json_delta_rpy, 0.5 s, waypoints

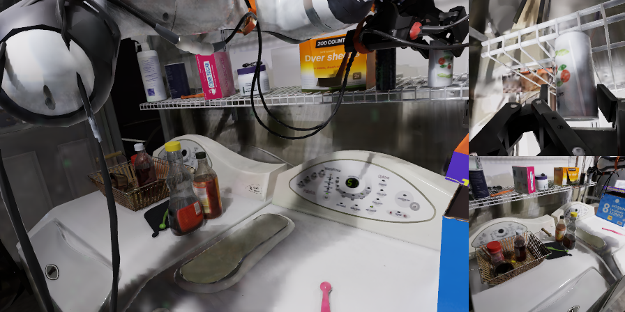R 901 -258 387, 73 -21 -65, 27 96 0, 54. Camera 200 -481 416, 58 76 -29, 76 -63 -13

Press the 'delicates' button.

{"arm": {"position": {"x": -38.9, "y": 12.7, "z": 1.5}, "rotation": {"roll": 0.1, "pitch": -0.2, "yaw": 0.0}}}
